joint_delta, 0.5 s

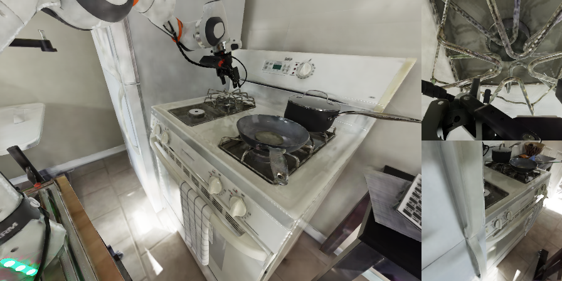R joints 10 47 -8 -60 -3 129 22, 856 57 105, 36 -9 -93, 26 97 0, 88. Camera 139 -407 284, 66 53 -53, 65 -76 4

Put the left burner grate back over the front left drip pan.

R502509499511499496503500
